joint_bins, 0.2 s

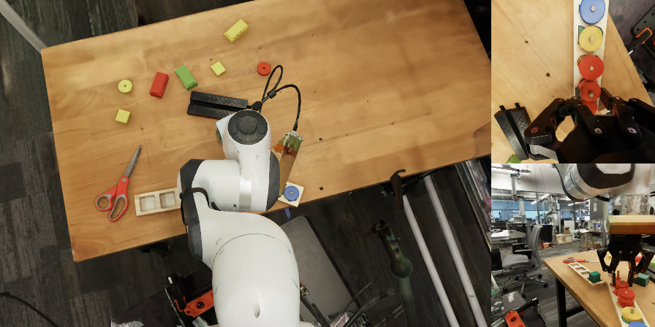R joints -23 -15 0 -158 2 143 -68, 351 -152 48, 0 0 -100, -68 73 0, 35. Camera 119 -40 1118, 23 -11 -97, -44 -90 0

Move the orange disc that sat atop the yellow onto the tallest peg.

128 120 128 130 128 118 128 0
